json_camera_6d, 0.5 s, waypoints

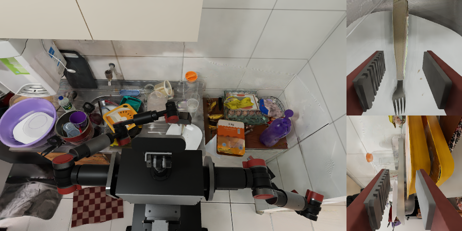R 485 273 1262, -50 -75 42, -1 49 87, 24. L 58 56 1268, 24 37 90, 96 7 -29, 36. Camera 1321, 1 -48 -88
{"right": {"position": [0.485, 0.273, 1.262], "rotation": [0.864, -0.434, 0.257, -0.012, 0.492, 0.871], "gripper": 0.024}, "left": {"position": [0.058, 0.056, 1.268], "rotation": [0.164, -0.928, 0.335, 0.956, 0.066, -0.287], "gripper": 0.036}}

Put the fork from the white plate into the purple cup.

{"right": {"position": [0.485, 0.272, 1.262], "rotation": [0.863, -0.434, 0.258, -0.012, 0.492, 0.870], "gripper": 0.023}, "left": {"position": [0.063, 0.070, 1.310], "rotation": [0.166, -0.928, 0.333, 0.956, 0.070, -0.284], "gripper": 0.036}}
